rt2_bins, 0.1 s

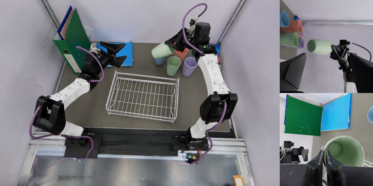R 451 -151 342, 70 61 -36, 10 -59 -80, 5. L 404 81 318, 83 -56 -2, 2 0 100, 85. Camera -191 -28 970, 47 2 -88, 3 -100 0

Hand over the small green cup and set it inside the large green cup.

0 129 124 124 108 125 130 255 127 129 128 128 128 128 0
